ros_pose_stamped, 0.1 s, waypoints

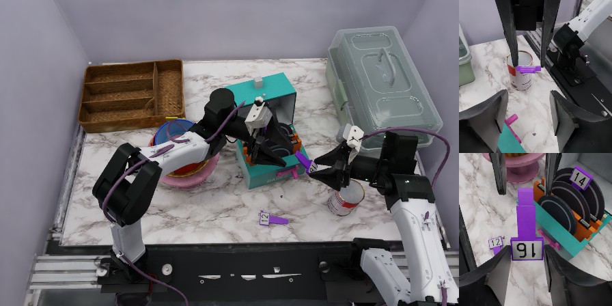R 206 -177 220, 39 88 -28, 91 -41 -1, 37. L 240 -99 238, -41 -91 0, -91 41 4, 48. Camera -156 38 956, 48 0 -88, -1 -100 -1
right_pose: {position: {x: 0.2059, y: -0.1772, z: 0.2204}, orientation: {x: -0.675, y: -0.430, z: -0.501, w: 0.329}}
right_gripper: {position: 0.0370}
left_pose: {position: {x: 0.2401, y: -0.0993, z: 0.2378}, orientation: {x: 0.393, y: -0.586, z: 0.372, w: 0.603}}
left_gripper: {position: 0.0484}

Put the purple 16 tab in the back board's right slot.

right_pose: {position: {x: 0.2057, y: -0.1780, z: 0.2193}, orientation: {x: -0.677, y: -0.425, z: -0.503, w: 0.327}}
right_gripper: {position: 0.0000}
left_pose: {position: {x: 0.2404, y: -0.0992, z: 0.2377}, orientation: {x: 0.388, y: -0.588, z: 0.377, w: 0.601}}
left_gripper: {position: 0.0482}
